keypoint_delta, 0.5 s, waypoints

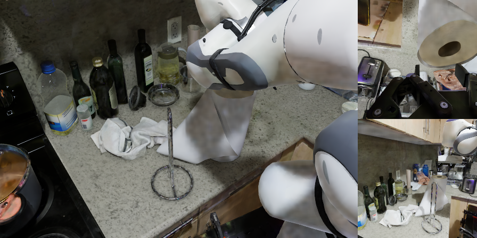R 176 512 715, 34 87 36, -73 0 68, 62. Camera 846, 0 69 73, 100 0 0

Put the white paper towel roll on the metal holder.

R505561499506500495493501505
